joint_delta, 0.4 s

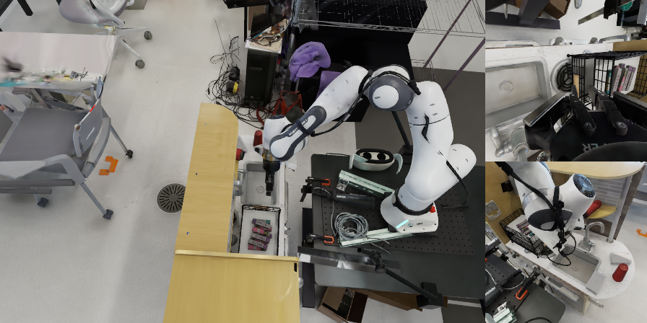R joints -49 44 34 -119 10 143 -29, 535 -39 170, -3 54 -84, 1 84 54, 29. Camera 572 594 1469, 6 -51 -86, -99 -12 0

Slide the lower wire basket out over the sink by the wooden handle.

R508608505576500500463499
